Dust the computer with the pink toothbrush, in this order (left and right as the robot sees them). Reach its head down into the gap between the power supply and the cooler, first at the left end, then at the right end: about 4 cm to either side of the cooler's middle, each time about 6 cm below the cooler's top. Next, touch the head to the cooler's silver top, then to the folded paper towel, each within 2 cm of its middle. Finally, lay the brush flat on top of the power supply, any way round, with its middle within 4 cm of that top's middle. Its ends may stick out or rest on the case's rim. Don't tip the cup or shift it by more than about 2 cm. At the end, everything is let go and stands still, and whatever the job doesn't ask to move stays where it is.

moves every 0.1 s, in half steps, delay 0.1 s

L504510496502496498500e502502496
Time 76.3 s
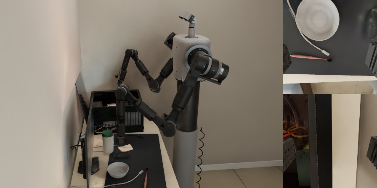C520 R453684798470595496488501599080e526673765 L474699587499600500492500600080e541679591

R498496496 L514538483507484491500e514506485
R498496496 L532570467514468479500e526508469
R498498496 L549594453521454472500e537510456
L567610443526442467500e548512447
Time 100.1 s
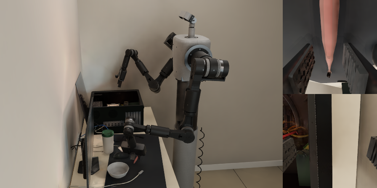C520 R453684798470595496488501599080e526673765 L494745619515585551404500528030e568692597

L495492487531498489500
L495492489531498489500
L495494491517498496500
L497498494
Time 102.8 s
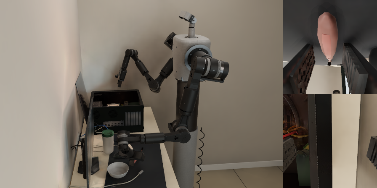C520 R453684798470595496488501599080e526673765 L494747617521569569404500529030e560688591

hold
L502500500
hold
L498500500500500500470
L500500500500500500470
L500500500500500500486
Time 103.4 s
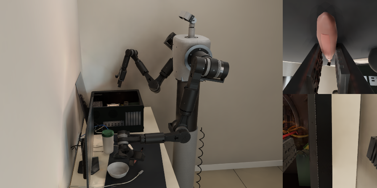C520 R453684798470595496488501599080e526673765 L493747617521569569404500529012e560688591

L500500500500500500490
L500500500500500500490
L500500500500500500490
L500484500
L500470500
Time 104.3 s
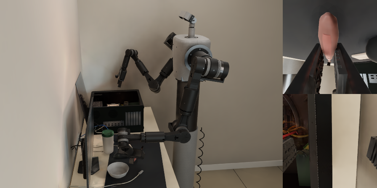C520 R453684798470595496488501599080e526673765 L493743617521570569404500529011e560688591

hold
L483482504501504508490e492498501
L442434516501516530490e472490503
L398374533498532554490e447480506
L374318549498542574490e426468512
L379282559497548584490e418462515
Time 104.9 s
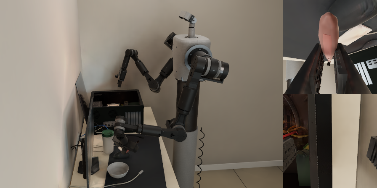C520 R453684798470595496488501599080e526673765 L479725621511575565414474544011e553685592

L402272566495548586490e418456513
L433286563495546580490e426456514
L462328550495536564490e440462512
L480394532496520538490e463476506
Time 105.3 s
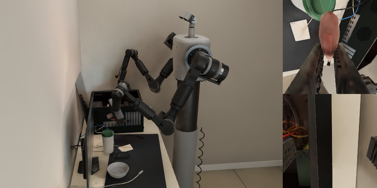C520 R453684798470595496488501599080e526673765 L461681633488577563462438569011e538678595

L495458513498508516490e484488502
L500490502
hold
hold
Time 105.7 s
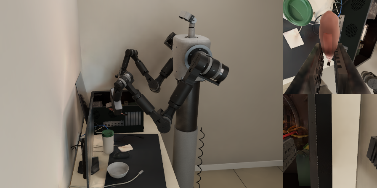C520 R453684798470595496488501599080e526673765 L460671636483576563475435572011e534675595

hold
L493498507500502502490e494496499
L477488528499510510490e486490498
L458476556496518522490e474480497
L445468580492524533490e466474496
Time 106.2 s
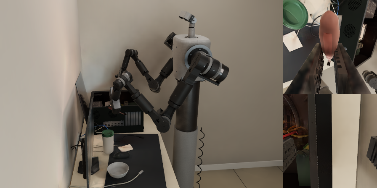C520 R453684798470595496488501599080e526673765 L457669641482575564483434573011e532673595

L439462602491530541490e460466498
L439460618489536545490e454460499
L443460631486540551490e450452499
L449464635486540553490e450450499
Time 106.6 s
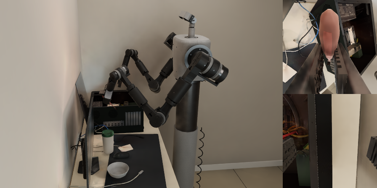C520 R453684798470595496488501599080e526673765 L443661665473571565523439576011e524666595

L461472635484540553490e452448501
L472480624482540552490e456448501
L482488613483538548490e462450502
L491498598485532543490e468456502
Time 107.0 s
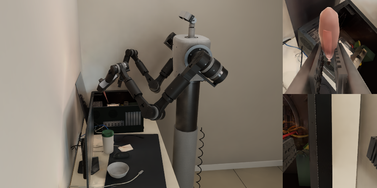C520 R453684798470595496488501599080e526673765 L436656693466566567565465568011e514656596

L496500576488526537490e474464501
L500504554489522527490e480472502
L499504530492512515490e488482503
L499502510497504506490e494492501
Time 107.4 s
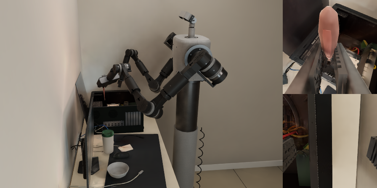C520 R453684798470595496488501599080e526673765 L434656708462562568582489556011e509649596

hold
hold
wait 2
L498510498
L497522494
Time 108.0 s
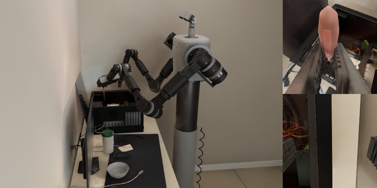C520 R453684798470595496488501599080e526673765 L434656709462562569583490555011e509649596

L495526491
L498530498e518532522
L500530504e521536530
L503528508
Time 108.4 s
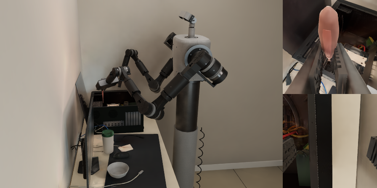C520 R453684798470595496488501599080e526673765 L433662707461562568583491555011e511652596

L503528508
L501530506
L501530506
L502520504e510516517
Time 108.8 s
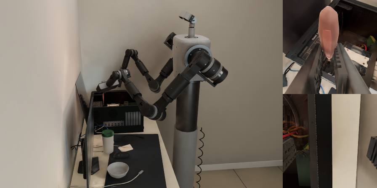C520 R453684798470595496488501599080e526673765 L433667708461562568583491555011e514656599

L500518504e512516519
L501524508
L501530508
L501530506
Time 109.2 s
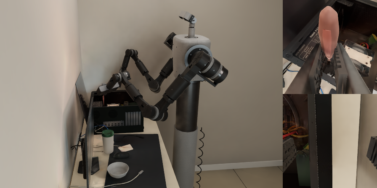C520 R453684798470595496488501599080e526673765 L433672709461562568583491555011e516659601

L501528506
L501528506
L502520504
L502520504
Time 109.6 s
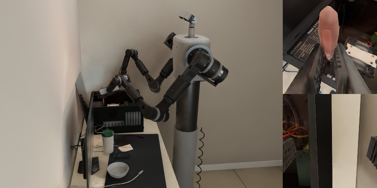C520 R453684798470595496488501599080e526673765 L433677710461562568583491555011e518661602

L499524506
L499528506
L501530506
L501530506e512514515
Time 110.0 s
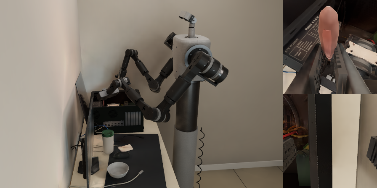C520 R453684798470595496488501599080e526673765 L432682711461562568583491555011e519663603

L501528506e512514515
L502518504
L502506502
hold
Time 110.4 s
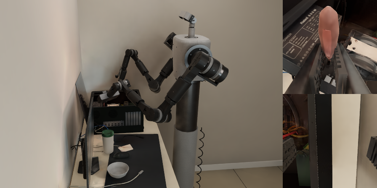C520 R453684798470595496488501599080e526673765 L433687712462562568583491555011e521665605

L500484496
L501466492
L498454518
L493450544
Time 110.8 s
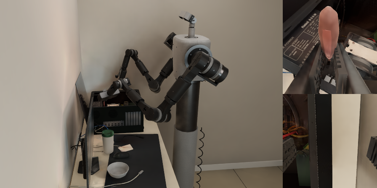C520 R453684798470595496488501599080e526673765 L433683712462563568583491555011e520663606

L494446556
L494444556
L494446556
L494446556
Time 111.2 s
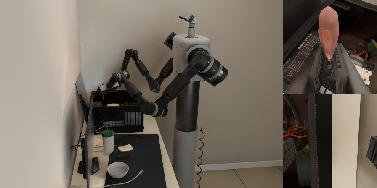C520 R453684798470595496488501599080e526673765 L431673722462562568583490555011e515657613

L496474536e480468518
L500504514e488486497
L500522502
L500528504
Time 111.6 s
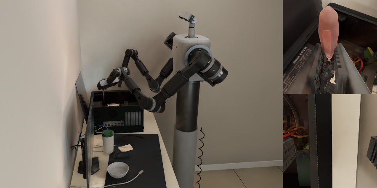C520 R453684798470595496488501599080e526673765 L431668729461562568583491555011e512653618

L499528506
L501530506
L501530506
L501530506
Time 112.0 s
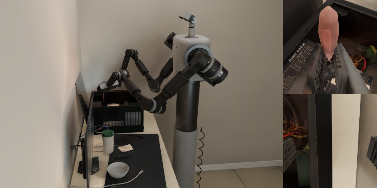C520 R453684798470595496488501599080e526673765 L430675729461562568583491555011e513654618

L502520504
L502520504
L499524506
L499528506
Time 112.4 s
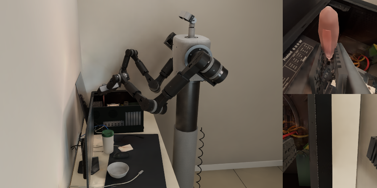C520 R453684798470595496488501599080e526673765 L430679730461562568583491555011e514656618

L501530506
L501530506
L501528506
L502518504
